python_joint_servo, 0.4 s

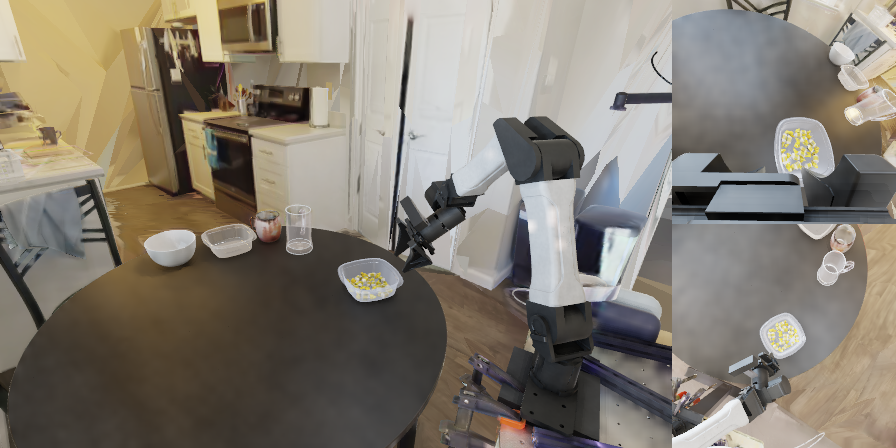R joints -42 114 70 -28 -47 -91, 370 -211 144, 65 39 -65, 71 -63 32, 55. Camera 52 578 625, 51 -76 -41, -83 -56 0
arm.servo_j([-0.738, 1.983, 1.223, -0.490, -0.815, -1.584])
arm.gripper.move(0.055)

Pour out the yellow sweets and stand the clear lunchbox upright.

arm.servo_j([-0.737, 2.098, 1.267, -0.503, -0.838, -1.750])
